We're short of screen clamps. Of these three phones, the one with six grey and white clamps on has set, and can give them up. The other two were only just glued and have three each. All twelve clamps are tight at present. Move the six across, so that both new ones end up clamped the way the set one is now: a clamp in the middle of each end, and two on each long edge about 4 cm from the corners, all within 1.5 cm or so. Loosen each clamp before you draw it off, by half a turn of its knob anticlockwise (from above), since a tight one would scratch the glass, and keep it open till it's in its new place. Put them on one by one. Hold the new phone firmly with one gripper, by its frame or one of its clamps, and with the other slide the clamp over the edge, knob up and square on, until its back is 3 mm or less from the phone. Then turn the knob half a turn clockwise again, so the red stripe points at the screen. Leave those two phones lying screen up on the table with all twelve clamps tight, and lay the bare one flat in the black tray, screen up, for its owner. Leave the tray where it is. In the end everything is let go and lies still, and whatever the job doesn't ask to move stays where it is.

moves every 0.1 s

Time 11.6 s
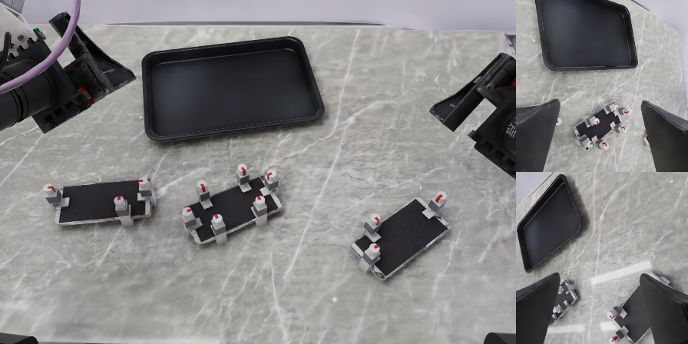C556 R575628354495548588582552476087 L454615365535547581582443497087

R498506497495503505460 L493508497495494501460
R496513494490507509460 L486517494489488503460
R479520493480508515460 L487514487485481505460
R463525495472509519483 L490506483484476507484
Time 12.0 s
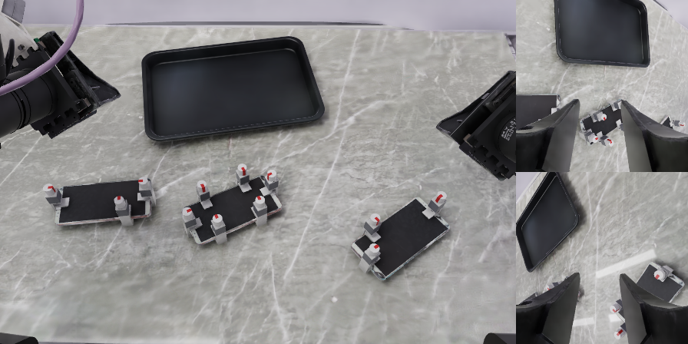C556 R574631353496554584578554469044 L452619364528554579583445507044

R441526497464510519488 L505490480487474509488
R431526499460513518500 L512477480491471511500
R427527497457519511500 L522492476493471514500
R430530495455524505500 L525512472492471517500
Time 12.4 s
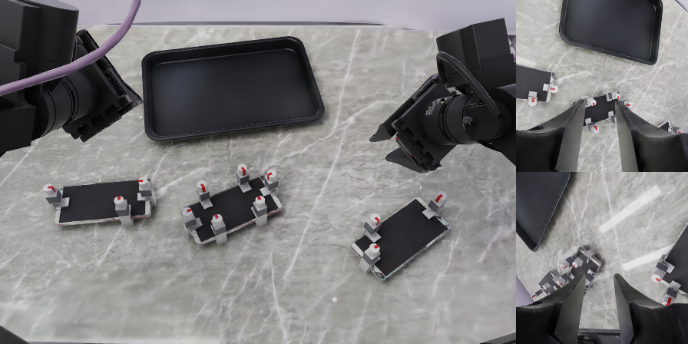C556 R551638354486580558568550447033 L462614357512564576585454525033

R434530491457529495500 L530535469494474521500
R439530488458532488500 L533543471497477524500
R438527491465531482500 L533548476503480523500
R437525495470530478500 L531550481508483522500
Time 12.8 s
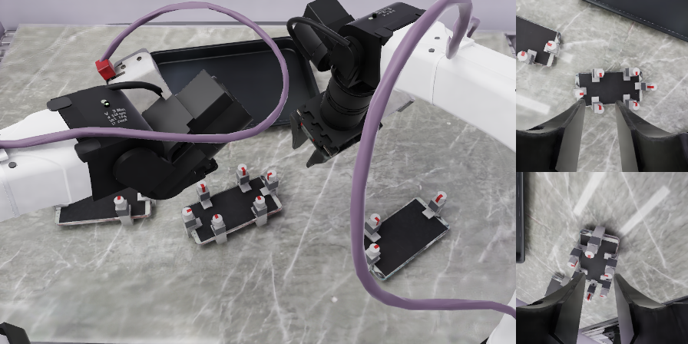C556 R520647358500598521554517418032 L482634345485572568589480540033

R440524504481524481500 L522554485510487521500
R444524510489518485500 L518556486511490521500
R472518502493513488500 L514549490510494518500
R494509498495509490500 L511542491509497517500
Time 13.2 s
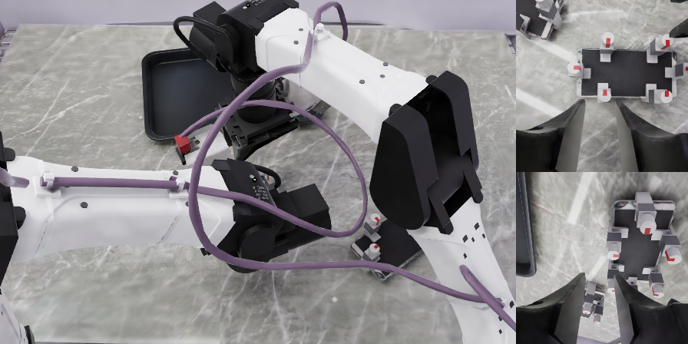C556 R497655364510599511544506410032 L491657338466565568589499545033

R512502491495507491500 L507520497509499511500
R515497492497505493500 L504503502509500507500
R513498494498503494500 L501490505508500504500
R512500495498502494500 L499486507507501504500
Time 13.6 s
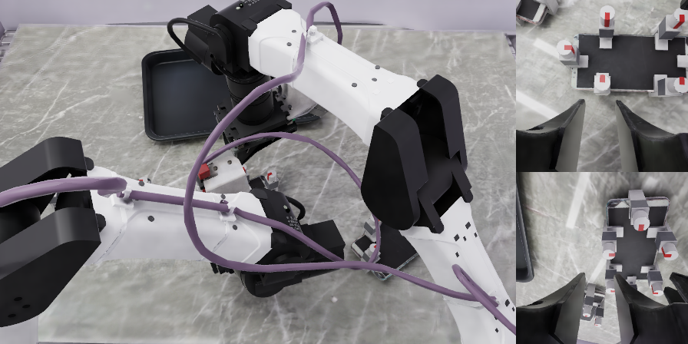C556 R497655363512599509541503409032 L493663336463562569588501547033

R511500495498502494500 L498487505506501505500
R511500495498502494500 L496489504505501506500
R509500496498501495500 L496489504505501506500
R506502497499501497500 L496489504505502506500
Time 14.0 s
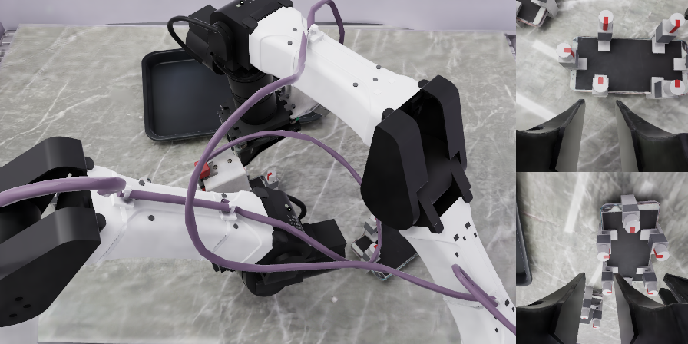C556 R499654362516598508540501408032 L493662337462560570588500547033

R504503498 L497491503504502506500
R502503499 L497494502503501504500
R501502499 L498496501501501503500
L499499501
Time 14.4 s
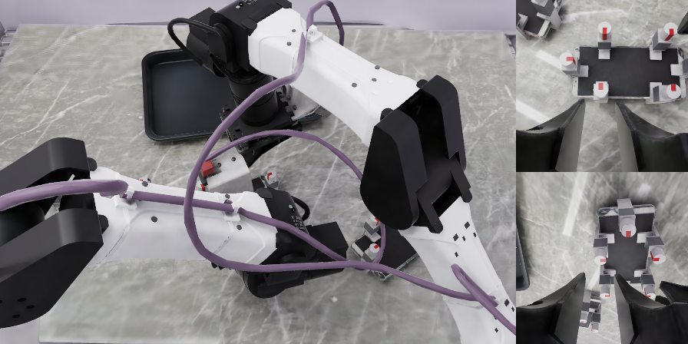C556 R500655362518598507539499408032 L493660337461556573589502546033

L499500500
hold
hold
hold
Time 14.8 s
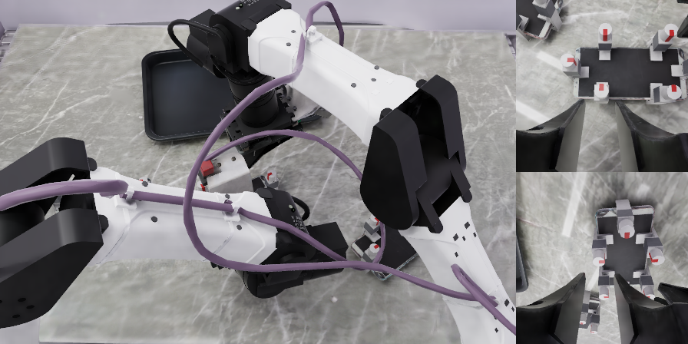C556 R500655362518598506539499408032 L493660338461556573589503546033

R499499501
R499499501
R498498501
R498497501
R498496501
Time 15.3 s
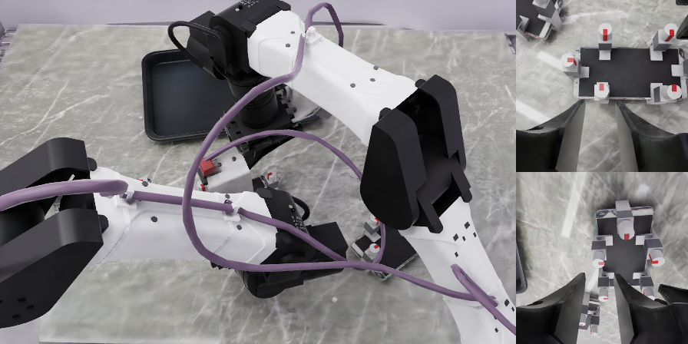C556 R500656362518598506539499408032 L492660337461556573589503545033

R498496501
R499496501
R499496500
R496502503
R493507505501499502500
R494514504500499501500
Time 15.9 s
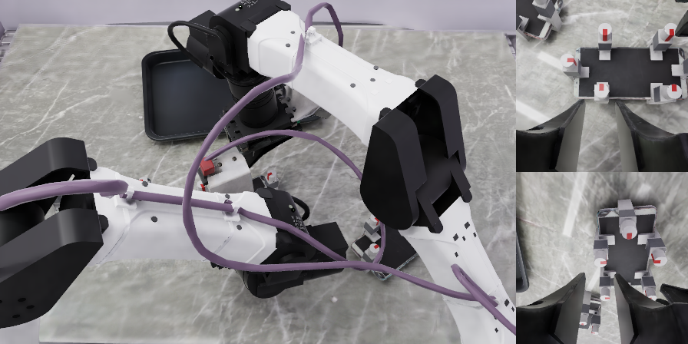C556 R500656362518598507539499408032 L493660337461556573589503545033

R495521502499499500500
R499524498497499498500
R502526495495499497500
R502521496496499497500
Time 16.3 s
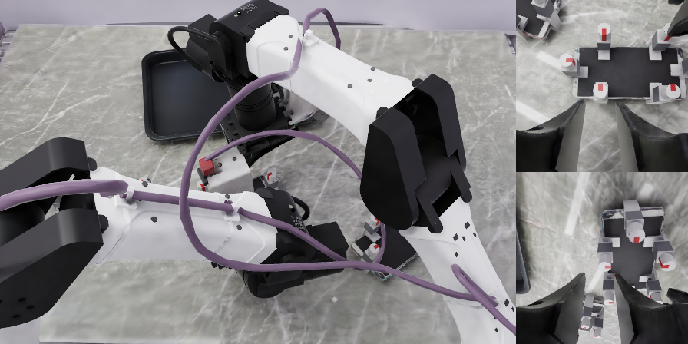C556 R499658363517598508539501408032 L493660338461556573589503545033

R501518496496499498500
R501517496496499498500
R502517496496499497500
R502516496496500497500
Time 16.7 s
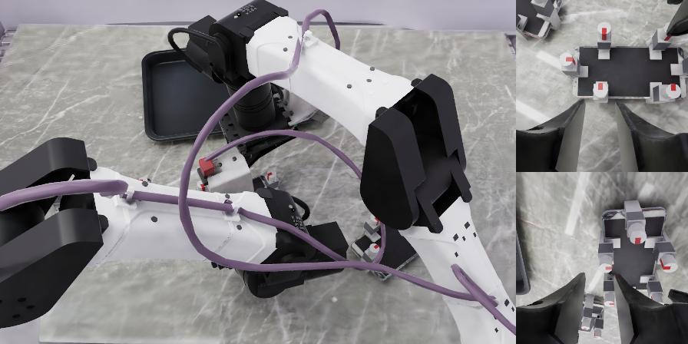C556 R499659363516598508539501408032 L493660337461556573589503545033

R502516495496500497500
R502514496496500498500
R501509496497499499500
R500503498
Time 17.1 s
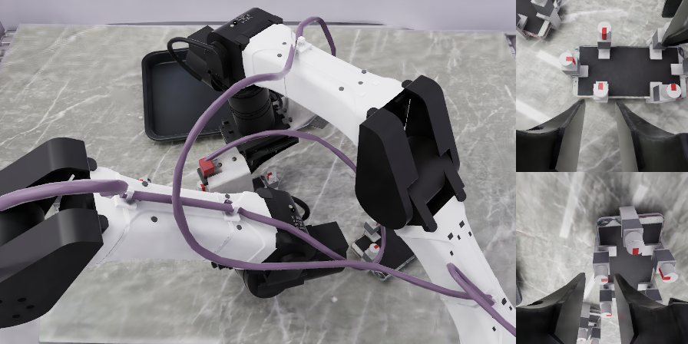C556 R500662362519598505539497408032 L493660337461557573589503545033

hold
hold
hold
R499500500501499500476
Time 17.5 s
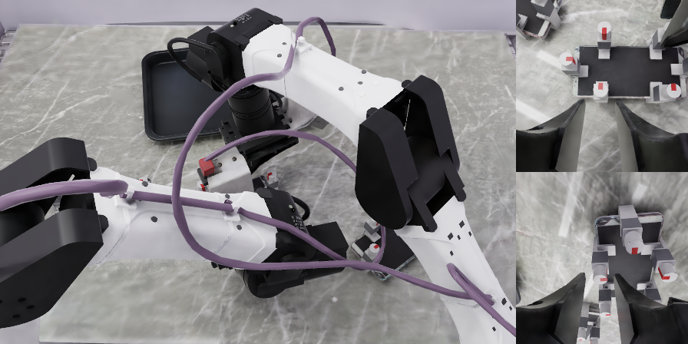C556 R499663362518598504539497408029 L493660337461557573589503545033

R499501501501499500476
R498503502501495500484
R497504505502490500500
R498508503501476499500
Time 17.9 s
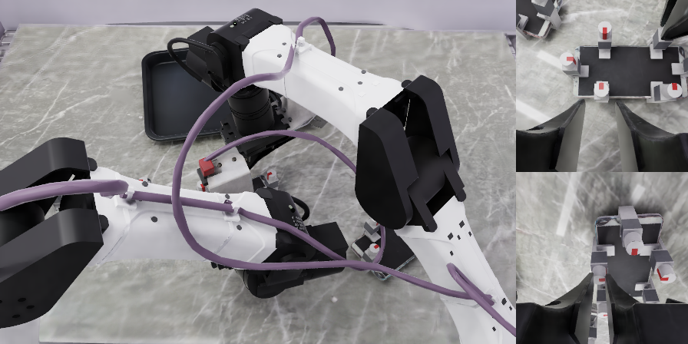C556 R499663362518598505544496410014 L493660337461557573589503545033

R500512502501464498495
R499512503501447499504
R499512504501435499500
R498512505501424498500
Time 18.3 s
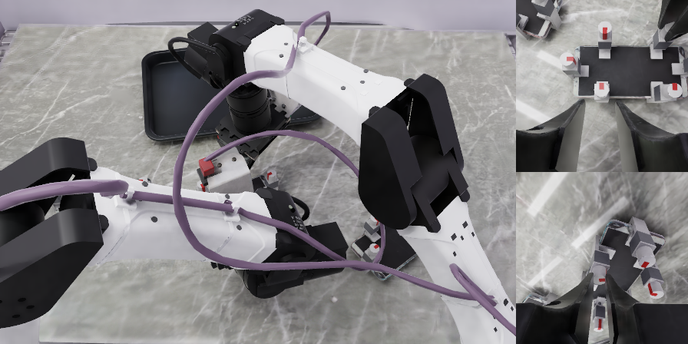C556 R500663362513598513579497439014 L493660337461557573589503545033

R497511504501417498500
R496512503501413498500
R496512503502411498500
R496512502502410498500
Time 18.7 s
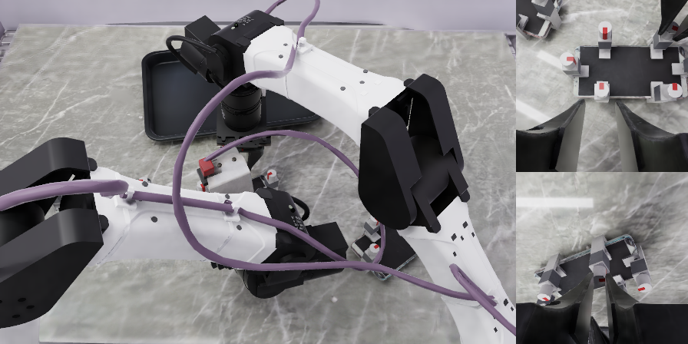C556 R501663363500598518599498513014 L493660337461557573589503545033

R496512501503409498500
R497512499502408498500
R497512498502408498500
R498512497502409498500
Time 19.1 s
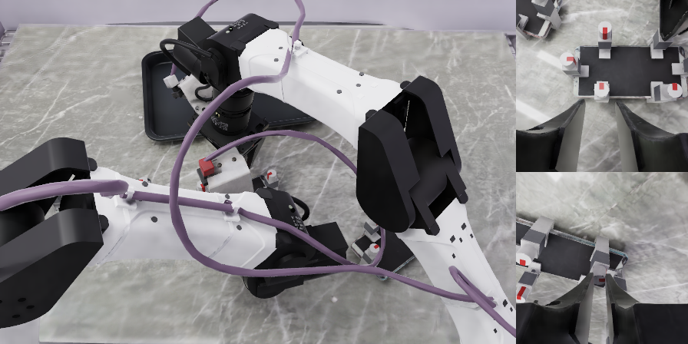C556 R500663363485598513556498583014 L493660337461557573589503545033

R498512496502411498500
R499512495501419499500
R499512495501426499500
R501512495500442498500
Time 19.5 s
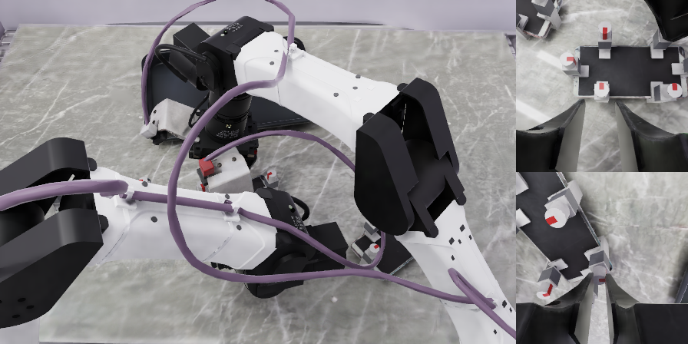C556 R500663364480598501486496599014 L493660337461557573589503545033

R502512494499456498500
R502509495498472498500
R502506495498484498500
R500503497498491499500
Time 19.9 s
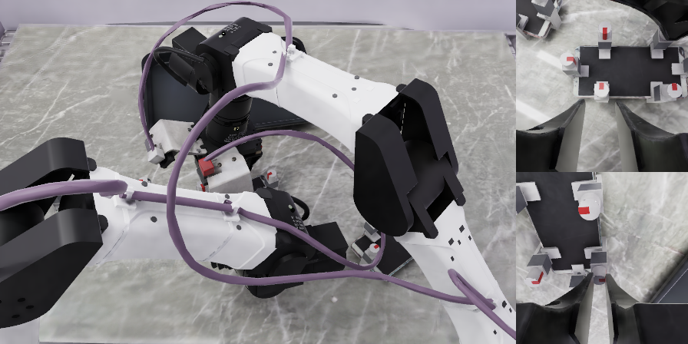C556 R500663364481598496459496591014 L493660337461557573589503545033

R499500499499496500500
R498500499499497500527
R498500500499498500527
R498500500499499500522
